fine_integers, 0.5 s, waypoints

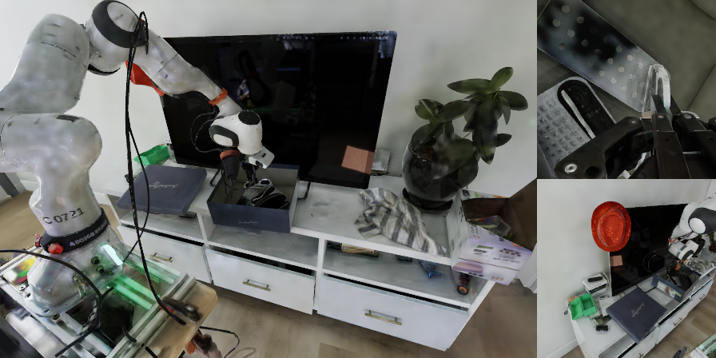R 565 -104 286, 23 23 -95, 68 66 32, 5. Camera -174 -631 906, 71 42 -56, 48 -88 -5
56502,-10439,28562,11599,27515,4546,542

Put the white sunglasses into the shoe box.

56209,-11494,27910,11473,27347,4100,25
